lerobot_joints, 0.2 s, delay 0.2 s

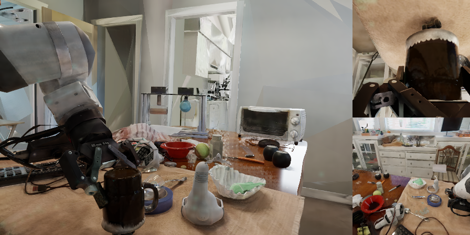R joints -9 3 25 -157 -69 129 153, 357 -34 85, 14 -68 -72, 98 21 -1, 71. Camera 159 -368 262, 69 72 -10, 73 -69 4
{"j1.pos": -9.4, "j2.pos": 3.3, "j3.pos": 25.1, "j4.pos": -157.5, "j5.pos": -69.0, "j6.pos": 129.4, "j7.pos": 153.4, "grip.pos": 84}

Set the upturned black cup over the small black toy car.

{"j1.pos": -9.2, "j2.pos": 10.4, "j3.pos": 24.0, "j4.pos": -154.7, "j5.pos": -74.9, "j6.pos": 128.6, "j7.pos": 159.8, "grip.pos": 36}
